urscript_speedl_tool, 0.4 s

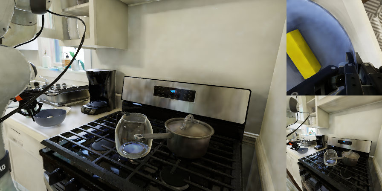R -601 345 818, 18 98 10, -83 21 -52, 6. Camera 390, 1 22 98, 100 -4 0

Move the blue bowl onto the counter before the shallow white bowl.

speedl(in_tool([0.000, 0.001, -0.001, 0.00, -0.01, -0.01]), a=5)
rq_move(168)
